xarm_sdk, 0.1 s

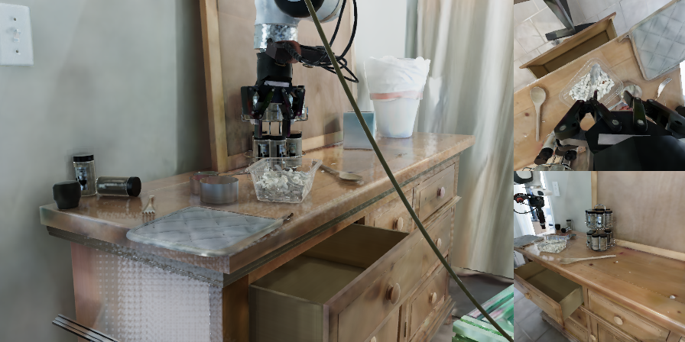R 516 204 432, -1 5 -100, 21 98 4, 63. Camera -231 906 547, 74 -65 -19, -66 -75 0
arm.set_servo_cartesian([515.9, 204.1, 431.6, 177.5, -1.0, 168.2])
arm.set_gripper_position(608)

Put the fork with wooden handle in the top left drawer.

arm.set_servo_cartesian([554.8, 307.2, 401.4, 178.1, 8.7, 160.3])
arm.set_gripper_position(560)
